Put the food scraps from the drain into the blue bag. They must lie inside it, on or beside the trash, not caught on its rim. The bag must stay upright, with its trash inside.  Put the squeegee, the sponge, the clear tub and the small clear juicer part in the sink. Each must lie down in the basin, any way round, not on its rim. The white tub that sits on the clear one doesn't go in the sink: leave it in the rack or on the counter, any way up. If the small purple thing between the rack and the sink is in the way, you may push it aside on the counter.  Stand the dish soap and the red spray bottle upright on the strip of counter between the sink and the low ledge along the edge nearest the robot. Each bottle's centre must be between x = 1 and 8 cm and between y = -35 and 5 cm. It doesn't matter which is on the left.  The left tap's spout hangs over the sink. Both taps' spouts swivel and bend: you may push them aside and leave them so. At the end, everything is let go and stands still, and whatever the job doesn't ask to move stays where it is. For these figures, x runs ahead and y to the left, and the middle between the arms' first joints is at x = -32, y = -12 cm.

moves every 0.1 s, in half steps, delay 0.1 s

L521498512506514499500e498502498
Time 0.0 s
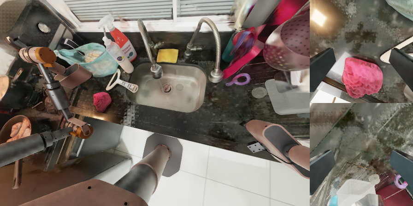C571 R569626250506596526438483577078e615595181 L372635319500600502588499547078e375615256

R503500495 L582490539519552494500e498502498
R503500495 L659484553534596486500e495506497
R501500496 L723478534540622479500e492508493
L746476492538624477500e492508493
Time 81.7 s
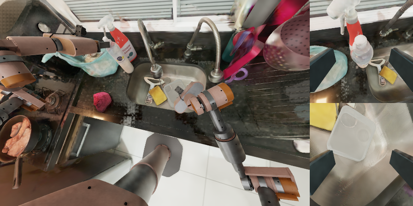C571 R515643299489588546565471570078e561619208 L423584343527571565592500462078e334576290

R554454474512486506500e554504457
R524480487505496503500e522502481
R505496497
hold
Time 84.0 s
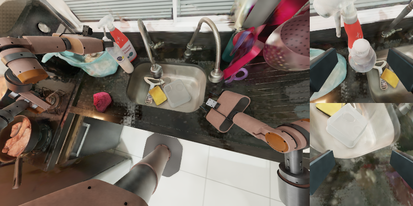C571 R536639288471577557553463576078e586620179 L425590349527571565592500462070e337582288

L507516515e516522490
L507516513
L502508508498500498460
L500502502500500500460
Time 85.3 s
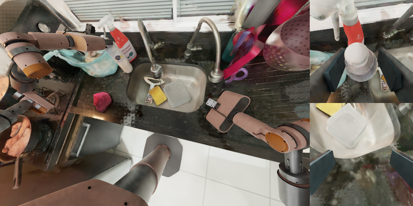C571 R536639288471577557553463576078e586620179 L426589351526572564592500462044e340582288

L502466502e516490507
L502480502
L500492502
hold
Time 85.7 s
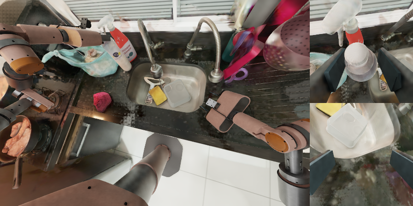C571 R536639288471577557554463576078e586620179 L426585351526572564592500462044e343581289

hold
L524502480496510501490e515502501
L584512428487536507490e552506503
L649514360480566511490e597510501
L684504303478590511490e626510494
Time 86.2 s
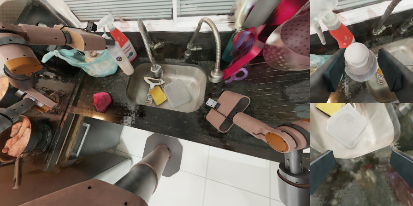C571 R536639288471577557554463576078e586620179 L441587338537578551580502440044e352581289

L676488278481598508490e632504487
L637476295487586505490e615498484
L582476361494556501490e577496487
L532486442498524498490e533498493
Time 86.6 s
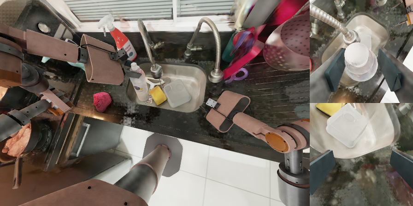C571 R536639288471577557554463576078e586620179 L469584299553583515532496405044e371582287

L506496488
hold
hold
hold
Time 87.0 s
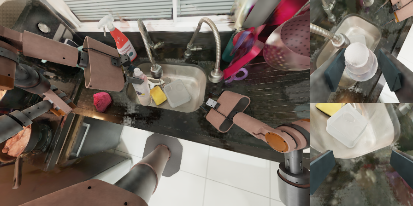C571 R536639288471577557554463576078e586620179 L469583298554583514530496405044e375582287

L512502491500506500490e506500499
L542508468502520498490e518500496
L578512437500538492490e530502489
L603512411499550488490e544504484
L612510397499554486490e551502482
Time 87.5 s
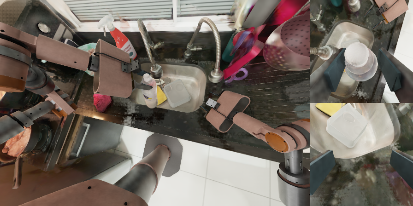C571 R536639288471577557554463576078e586620179 L483585287560580501506497400044e380582285

L611506391500554482490e551500480
L598504396500548482490e547502481
L575500416500536484490e539500483
L547498446500520490490e524500488
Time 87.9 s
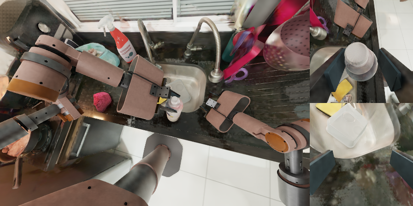C571 R536639288471577557554463576078e586620179 L503586267566572480472499404044e388583282

L520500477499508496490e511500495
L505500495
hold
hold
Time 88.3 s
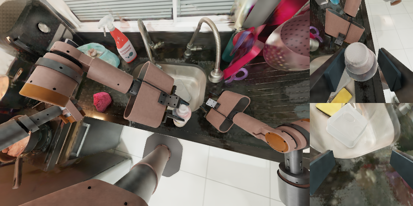C571 R536639288471577557554463576078e586620179 L505586265566571477468500405044e390583281

hold
L500510498
L500524498
L500530500
L500530500e481504506
L500522500e482498510
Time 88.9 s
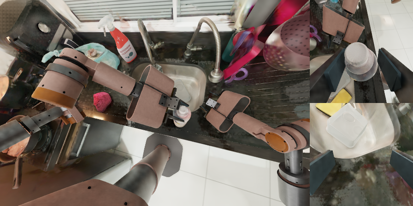C571 R536639288471577557554463576078e586620179 L506591264567571477468500405044e389585280

L498512500500500500529
L500504500500500500529
L500500500500500500517
hold
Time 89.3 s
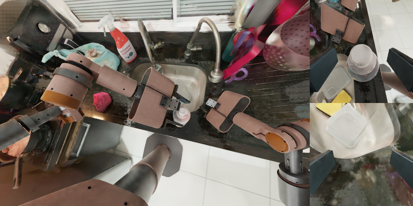C571 R536639288471577557554463576078e586620179 L506592264567571477468500405072e387584281

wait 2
L491492504500500500506
L483484506500500500506
L481480506
L481480506
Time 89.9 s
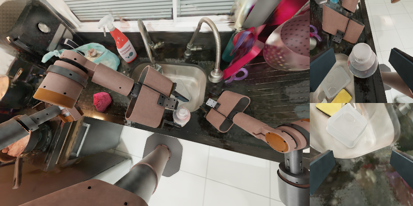C571 R536639288471577557554463576078e586620179 L503589265567570477468500405077e386583282

L479478509
L479478509e484480518
L479480509e482478518
L481482508
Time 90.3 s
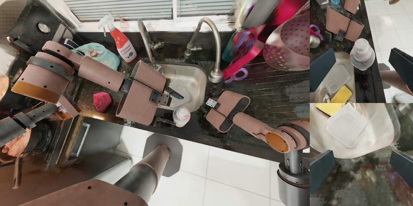C571 R536639288471577557554463576078e586620179 L499585266567570477468500405077e383581284

L491490504
hold
hold
hold
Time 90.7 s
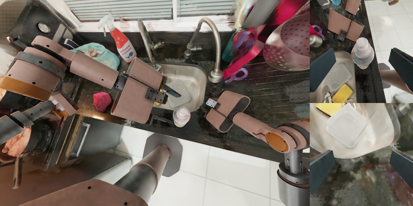C571 R536639288471577557554463576078e586620179 L498584267567570477468500405077e382580286

L492506510503496505500e500500500
L472520539515488513500e498502500
L445530576527478521500e496506499
L419530606535466527500e493510497
L398520623539454528500e493512497
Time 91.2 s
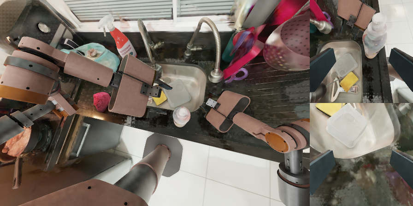C571 R536639288471577557554463576078e586620179 L488589281558582500482512402077e381580286

L384502624539448526500e493512495
L383488610531450522500e493510497
L401482581524458515500e495508497
L437486549514472509500e498504498
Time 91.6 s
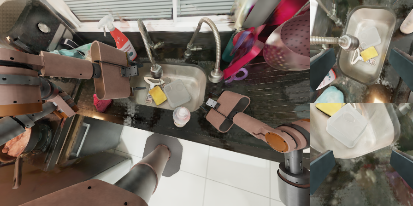C571 R536639288471577557554463576078e586620179 L465588303537585537513534407077e380582285

L475494518507488503500e500502500
L495498503
hold
hold
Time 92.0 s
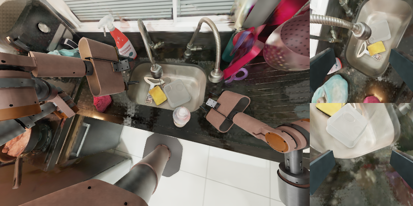C571 R536639288471577557554463576078e586620179 L462587305535585541517537409077e380583285

hold
L501502504500498500500e500500500
L500504518499488496500e500504498
L498510537500476492500e499510494
L496516554502464489500e500516492
L491520570503454487500e499520488
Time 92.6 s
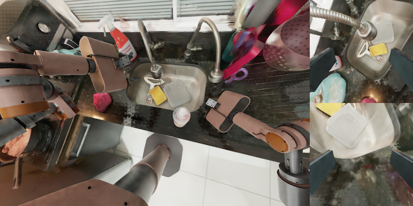C571 R536639288471577557554463576078e586620179 L461588312532583546534536413077e380585284

L485524581504446483500e499524486
L477526589508442482500e498528484
L468530595512438481500e498530480
L458530597518436478500e497532478
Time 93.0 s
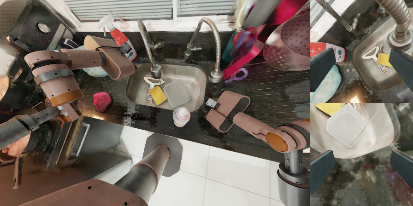C571 R536639288471577557554463576078e586620179 L457593331519576562571533438077e379590281

L451530595522436479500e497534476
L446528588524438480500e499534476
L440524581529442481500e497534476
L440518571533448482500e496534474
